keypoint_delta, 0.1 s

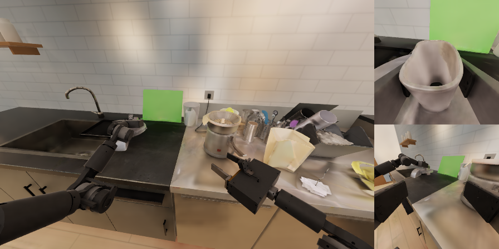R 137 344 335, -62 9 78, 78 0 63, 86. L -368 406 780, -5 35 94, 100 -1 5, 44. Base. Head 11 28. Camera 544, 0 48 88, 100 -1 0

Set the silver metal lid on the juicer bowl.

R500500500 L518477476482500496570500505 B500500500
